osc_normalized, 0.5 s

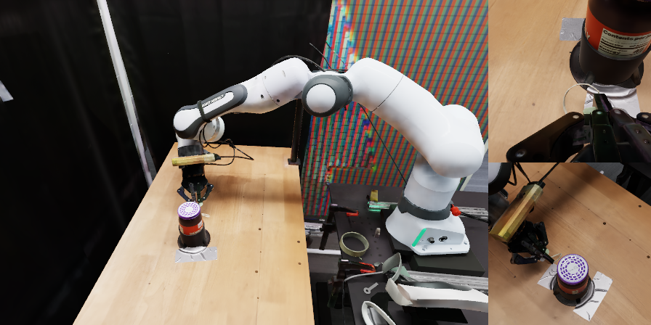R 672 28 46, -25 65 -71, 94 34 -2, 1. Camera 413 676 730, 13 -80 -58, -99 -16 0

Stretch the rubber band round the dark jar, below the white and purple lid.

[0.089, 0.049, -0.038, 0.073, 0.017, -0.067, 1.00]
